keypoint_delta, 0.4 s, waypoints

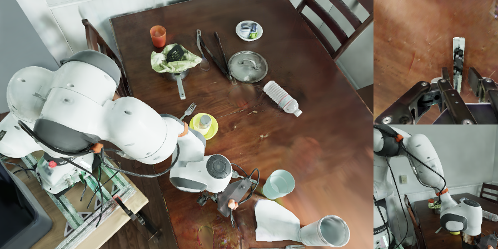R 90 1071 234, 0 100 0, -63 0 -78, 32. Camera 1088, 0 90 44, 100 0 0

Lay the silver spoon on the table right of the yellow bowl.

R500500500479500474519500524
